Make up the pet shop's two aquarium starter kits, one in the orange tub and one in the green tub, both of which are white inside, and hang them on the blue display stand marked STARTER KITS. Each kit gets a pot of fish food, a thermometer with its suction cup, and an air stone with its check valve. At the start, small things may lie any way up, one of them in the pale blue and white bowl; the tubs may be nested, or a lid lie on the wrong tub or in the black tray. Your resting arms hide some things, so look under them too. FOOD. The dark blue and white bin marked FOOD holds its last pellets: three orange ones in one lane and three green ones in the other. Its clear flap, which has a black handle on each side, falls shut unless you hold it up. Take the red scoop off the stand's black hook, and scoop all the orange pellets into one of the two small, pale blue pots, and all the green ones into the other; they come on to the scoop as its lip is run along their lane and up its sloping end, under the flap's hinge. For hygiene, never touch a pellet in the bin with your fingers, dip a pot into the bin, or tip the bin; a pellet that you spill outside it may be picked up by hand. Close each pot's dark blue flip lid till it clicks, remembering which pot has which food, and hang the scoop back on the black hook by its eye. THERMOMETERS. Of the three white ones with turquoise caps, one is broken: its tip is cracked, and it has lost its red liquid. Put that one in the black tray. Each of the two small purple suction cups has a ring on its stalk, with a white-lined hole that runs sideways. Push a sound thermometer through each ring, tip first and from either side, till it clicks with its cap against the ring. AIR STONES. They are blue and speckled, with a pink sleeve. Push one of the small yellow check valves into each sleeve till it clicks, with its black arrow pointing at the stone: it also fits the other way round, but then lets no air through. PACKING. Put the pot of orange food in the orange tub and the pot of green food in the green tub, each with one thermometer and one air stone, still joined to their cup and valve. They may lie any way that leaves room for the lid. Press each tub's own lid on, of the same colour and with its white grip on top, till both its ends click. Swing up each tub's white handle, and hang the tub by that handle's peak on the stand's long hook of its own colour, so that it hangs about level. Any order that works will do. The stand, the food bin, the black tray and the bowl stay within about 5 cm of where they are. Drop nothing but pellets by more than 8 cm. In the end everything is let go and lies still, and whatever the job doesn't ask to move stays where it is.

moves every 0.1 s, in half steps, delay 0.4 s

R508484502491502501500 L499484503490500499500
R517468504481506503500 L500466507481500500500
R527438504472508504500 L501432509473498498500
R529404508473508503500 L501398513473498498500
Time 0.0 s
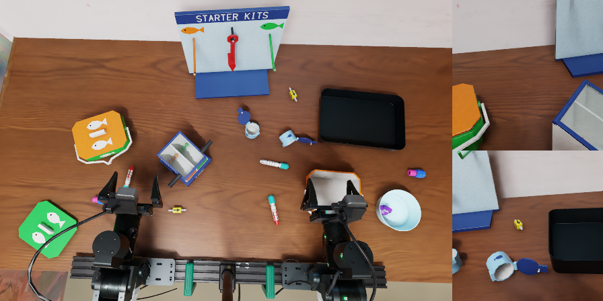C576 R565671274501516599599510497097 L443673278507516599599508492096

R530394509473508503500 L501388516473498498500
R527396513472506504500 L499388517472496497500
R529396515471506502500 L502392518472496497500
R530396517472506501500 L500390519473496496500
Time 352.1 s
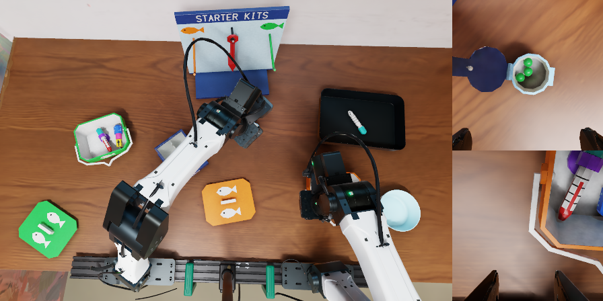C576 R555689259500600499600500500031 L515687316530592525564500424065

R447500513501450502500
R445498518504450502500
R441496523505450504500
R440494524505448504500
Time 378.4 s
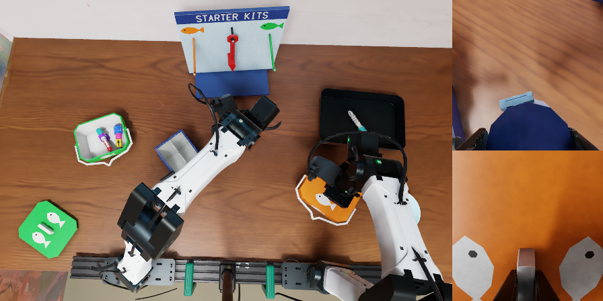C576 R573696271499600497563503578009 L498687315478589539591504540045

R488482515506542498492 L416442495515458497490
R488482515506546498492 L410444493515456497490
R490482514506538498492 L424450492513464499490
R489484512506540498492 L422452493514462500490
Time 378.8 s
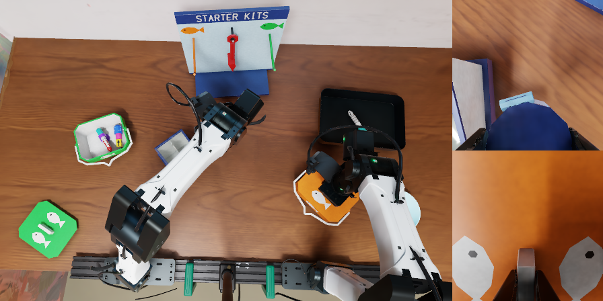C576 R571696271499600497577503564009 L486683314471589534582505557045

R487484513506540498492 L417454489513460501490
R487484513504538500492 L419456488513462501490
R488482515506542498492 L414456488514460500490
R486482516506546498492 L411458488513458501490
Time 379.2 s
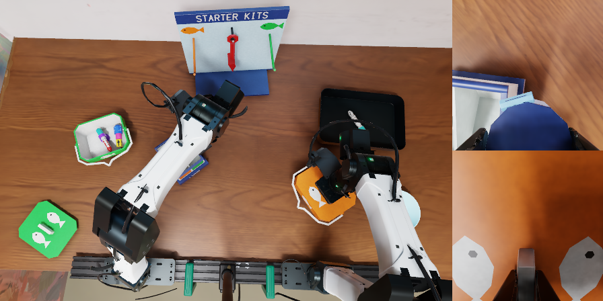C576 R570696272500600497588502548009 L474680314465589529570504571045

R487482513506538498492 L426462488513466501490
R487482513506538498492 L424466489514464503490
R487482513506540498492 L419466485514462503490
R487482513506538498492 L421466484512464504490
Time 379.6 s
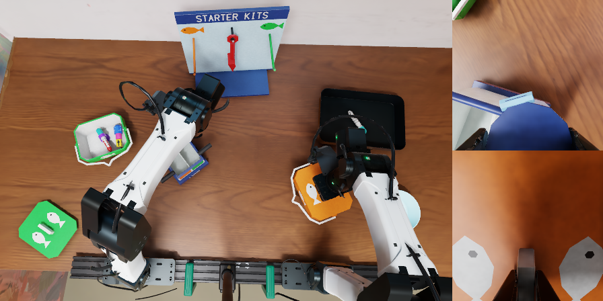C576 R568696273500600497595501531009 L462678313460589522555504583045

R488482515506542498492 L415468486512462504490
R485482514504546500492 L414472484512460504490
R488482515506538498492 L428474484510466505490
R487484513506540498492 L425478484510464505490
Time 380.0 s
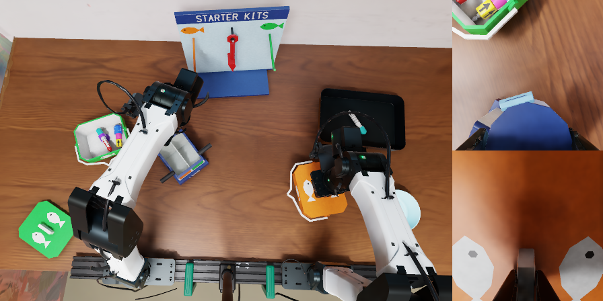C576 R567696274500600497599501515009 L452678312457589516542504591045

R487482513506540498492 L423482483510464505490
R488482515506538498492 L423486483508464505490
R486482516506542498492 L420492482506462506490
R485482514506544498492 L420498482506462506490
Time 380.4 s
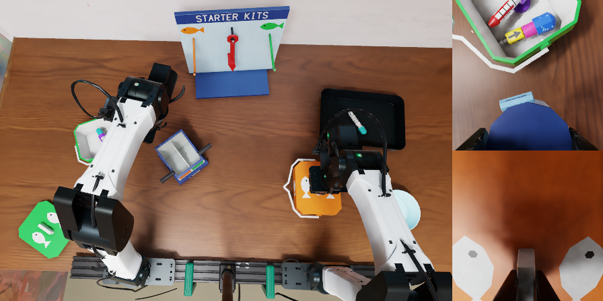C576 R565696275500600496600500493009 L438678311454589507522504598045

R487482513506538498492 L435500487504468507490
R489482512506538498492 L430510488502466506490
R488482515506540498492 L427516490502464506490
R487482513506538498492 L426512493504464507490
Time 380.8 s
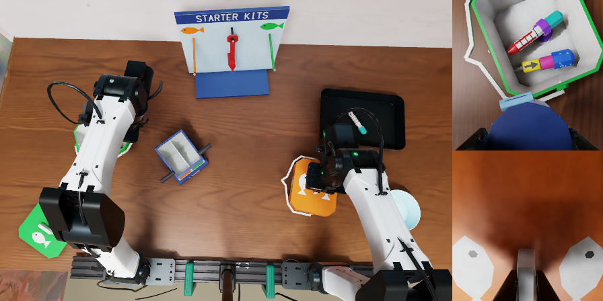C576 R564696276500600497597499477009 L427678310453589501506502600045

R487482513506540498492 L426512495506464506490
R487482513506544498492 L426512500509464506490
R488482515506540498492 L433512500507466507490
R485482514506544498492 L433516500507466507490
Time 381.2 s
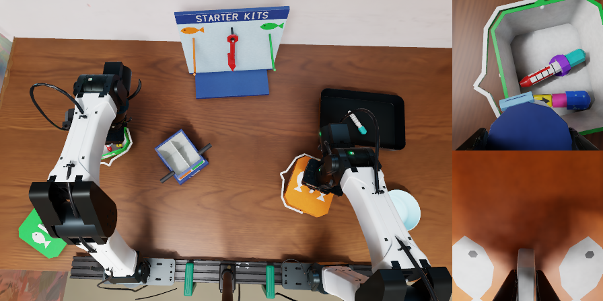C576 R562696276500600496590498457009 L414682307454588490486504599045

R485482514506544498492 L437518502507468507490
R487482513506538498492 L450510504507474507490
R487482513506542498492 L468498506509482506490
R485482514506548498492 L488488510509492506490
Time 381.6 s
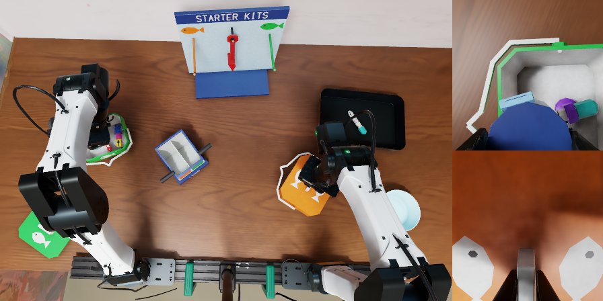C576 R561695277500600496580498440009 L402687305456588481468505595045

R484482515506554498492 L493484512509494506490
R484482515506558498492 L495484510509496506490
R484484515506556498492 L495484510508496505490
R485484514506554498492 L495486508506496506490
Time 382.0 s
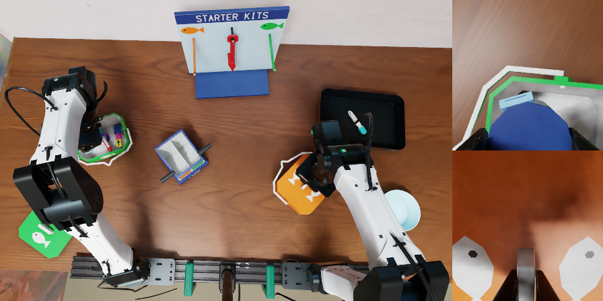C576 R559695277500600496566497425009 L395691304458587475458505590045

R489494512506542498492 L495486508506496506490
R491502513506530498492 L497490502
R494506509506520498492 L497492502
R495510508506512498492 L497494499
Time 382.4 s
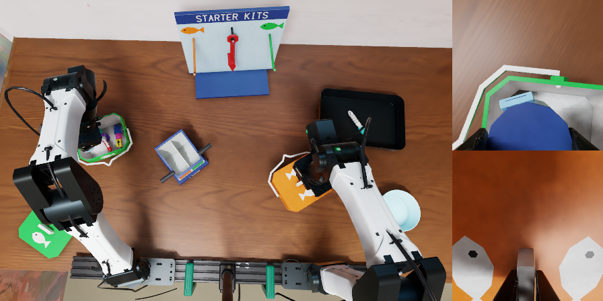C576 R557695278500600496545497411009 L395690305458588477457503590045

R497512499503506498492 L498494501
R500516493 L500494500
R500518493 L500496500
R500514493 L501496502
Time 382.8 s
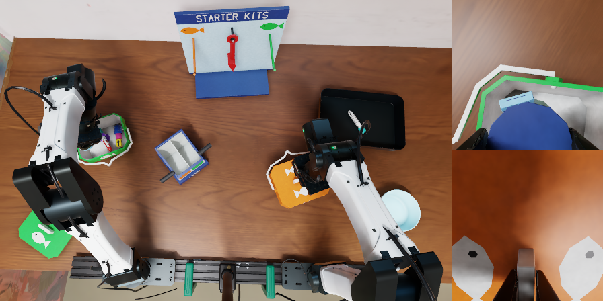C576 R556697280499600498531498405009 L395690305457587477455501589045

R500508493 L503496501
R500504493 L502496499
R500500496
R500500496
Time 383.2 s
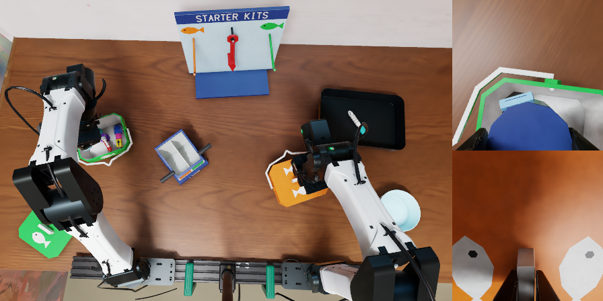C576 R556699280499600498529498404009 L394689305456587477455501589045

R500500496
R500500496
R502498496
R502498496
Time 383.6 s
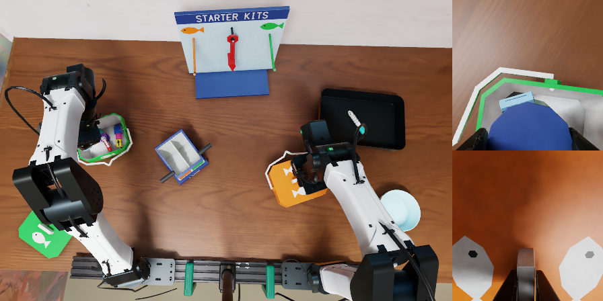C576 R556700280499600498529498404009 L394689305456587477455501589045

R502498496
R502498496
R503498498
R502498499
hold
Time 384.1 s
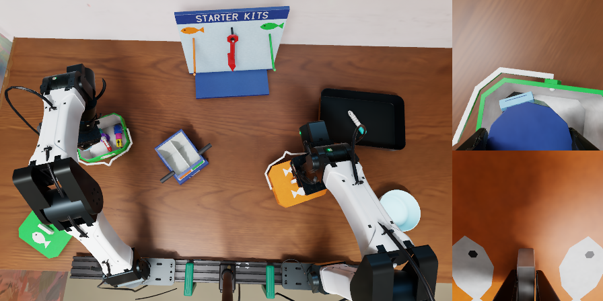C576 R555700279500600498529498404009 L394689305456587477455501589045

hold
hold
hold
hold
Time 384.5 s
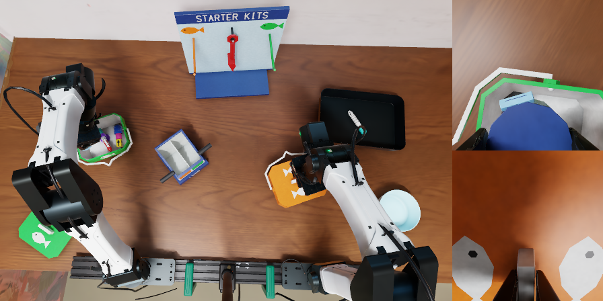C576 R555700279500600498529498404009 L394689305456587478455500589045

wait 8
R500500500 L504512502
R500502500 L507522503
R500502500500500500514 L507534503
R500502500500500500512 L508542502
R500502500500500500509 L507548500
R499504498 L507552500
R499486498 L507554500
R500468500 L507554500494500499490
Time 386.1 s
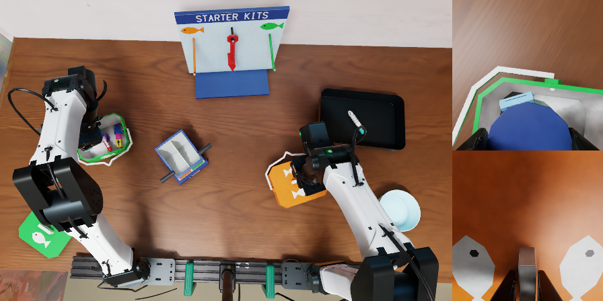C576 R556700279500600499529499404016 L394692305456587478455499589045

R495454510502496499500 L508558497493500500490
R490442533508494497500 L508564497492500498490
R478454547512486492500 L507566496490500499490
R471468559513480487500 L506564494489500498490
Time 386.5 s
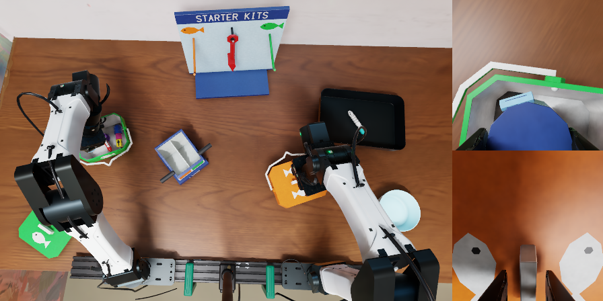C576 R556700278501600498529498404020 L394696305456587480455497589045

R466484558510478482500 L506552494490500499490
R470498553504480481500 L506540494490500499490
R474502545503482482500 L506534494492500498490
R481502541502484485500 L507532496492500498490
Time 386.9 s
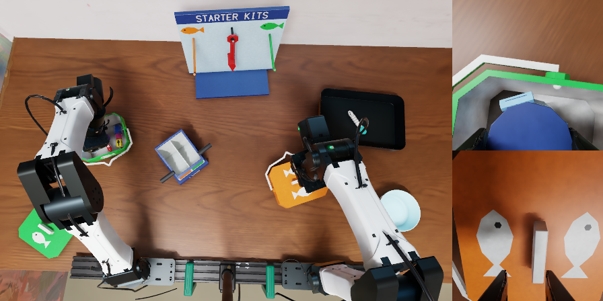C576 R554693281502600500532499405020 L394701306455587481455496589045

R484502534503486486500 L506532494492500498490
R488502529502488489500 L507532496492500498490
R487504525501490490500 L505526497493500500490
R488504526502490492500 L503514498
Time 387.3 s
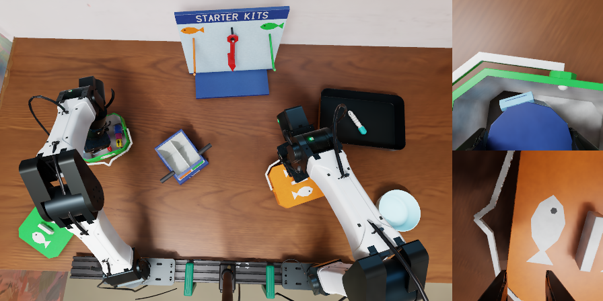C576 R547690289510599507543502410020 L395703306456587480455497589045

R487504525500490493500 L501504502
R489504524500490493500
R487504525500490493500
R490506518498492494500
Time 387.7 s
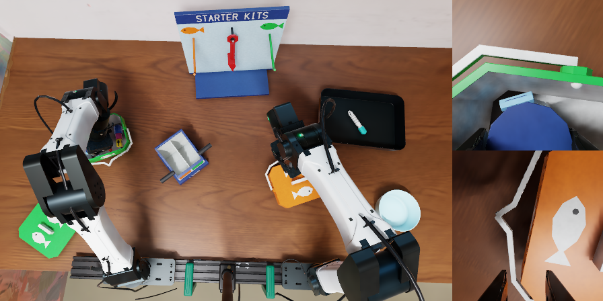C576 R545690292514599510547502412020 L395707305456587477455501589045

R495506515498494494500
R498506511498494497500
R499506510498496497500
R498506511498496497500
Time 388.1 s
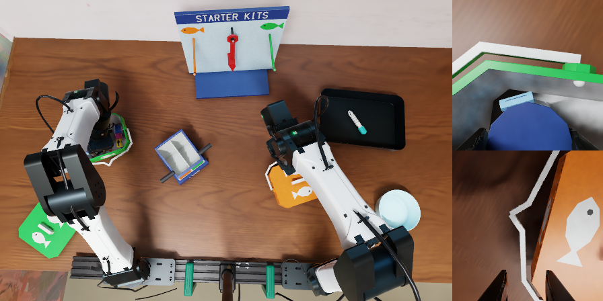C576 R543690295516598511550502413020 L395707305456587477455501589045

R498506511
R500504507
R499502503
hold
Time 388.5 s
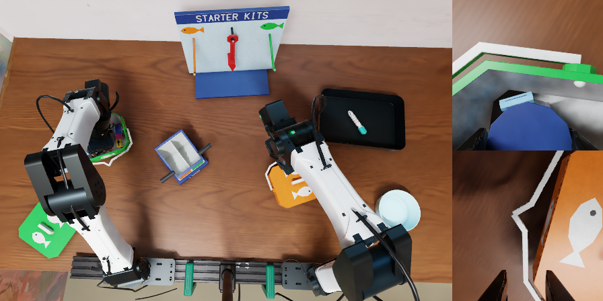C576 R543690295517598512551502414020 L395708305456587477455501589045

hold
hold
hold
hold
